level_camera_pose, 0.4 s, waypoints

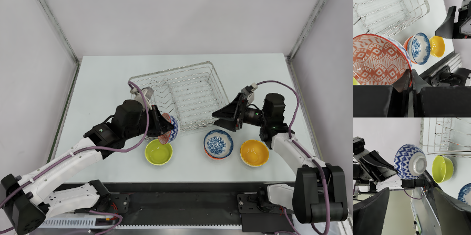R 124 731 433, -91 15 38, 20 97 10, 69. L -45 715 395, 67 48 57, 71 -64 -29, 3. Camera 945, -3 86 51, 100 3 0
R531683358409515538520597510069 L489679349567548557571436471003

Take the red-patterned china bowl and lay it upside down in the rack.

R524675362409496542502599515070 L492666350580522556549421462000
